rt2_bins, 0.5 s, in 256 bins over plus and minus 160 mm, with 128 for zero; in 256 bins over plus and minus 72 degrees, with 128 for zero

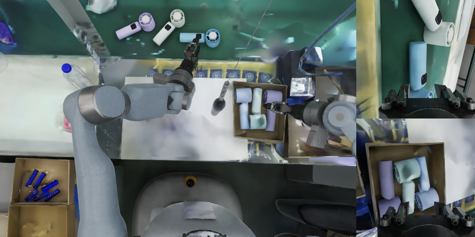R 417 -254 147, 25 40 -88, 9 90 43, 45. L 673 -11 47, 83 -30 -48, 52 8 85, 46. Camera 208 42 1285, 14 1 -99, 3 -100 -1

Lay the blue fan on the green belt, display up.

0 128 128 128 128 128 128 143 103 136 142 128 128 128 141
